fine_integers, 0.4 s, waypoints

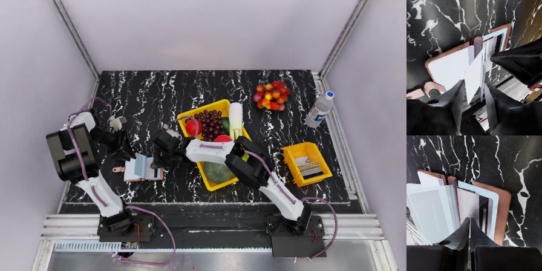R 239 230 22, 25 59 -77, 2 -80 -61, 0. L 259 318 59, 5 -58 -81, 4 -81 58, 26. Camera -172 14 963, 50 1 -86, 0 -100 -1
23944,23036,2160,-24717,806,-3250,0,25910,31797,5926,25215,711,483,2639

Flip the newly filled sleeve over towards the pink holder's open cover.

23738,22449,1356,-24975,822,-3155,0,25986,31331,5373,24503,947,359,2474
